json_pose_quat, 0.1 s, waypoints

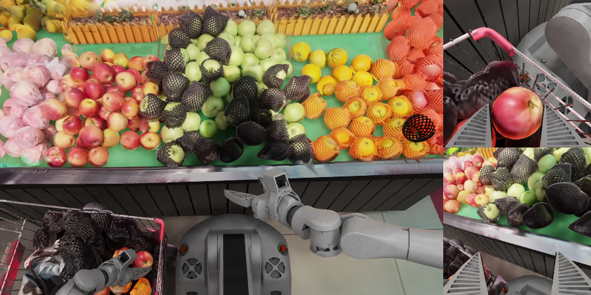R 448 -22 101, 58 47 -66, 43 -87 -23, 112. L 296 368 -288, 36 -28 -89, -71 -70 -7, 81. Camera 74 31 1016, 49 2 -87, 0 -100 -2
{"right": {"position": [0.448, -0.022, 0.101], "rotation": [0.196, -0.898, -0.163, -0.360], "gripper": 0.112}, "left": {"position": [0.296, 0.368, -0.288], "rotation": [0.059, 0.895, -0.380, 0.226], "gripper": 0.081}}

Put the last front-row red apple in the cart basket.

{"right": {"position": [0.448, -0.021, 0.101], "rotation": [0.196, -0.898, -0.162, -0.359], "gripper": 0.113}, "left": {"position": [0.304, 0.368, -0.294], "rotation": [0.056, 0.892, -0.384, 0.233], "gripper": 0.071}}
